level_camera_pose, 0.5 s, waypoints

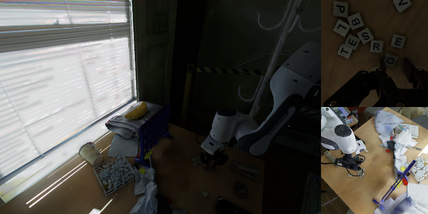R 281 677 510, 1 100 0, 100 -1 -9, 34. Camera 697, 2 53 84, 100 -4 0
R570669378501600500600499491034

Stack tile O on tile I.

R570671378500600500600500491034
